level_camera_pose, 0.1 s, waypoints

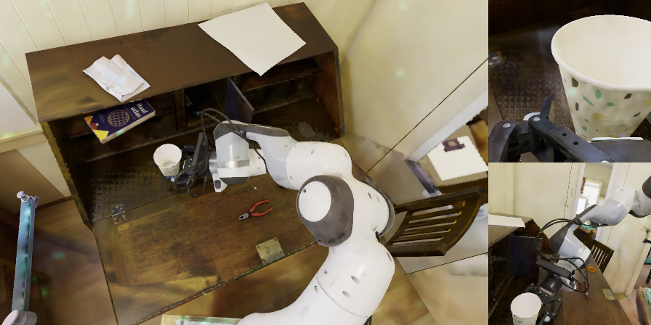R -133 982 493, -90 43 11, 12 1 99, 88. Camera 1017, 11 88 47, 99 -13 0
R467746373410543511512501599088

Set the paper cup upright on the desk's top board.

R466746375410542511513501599088
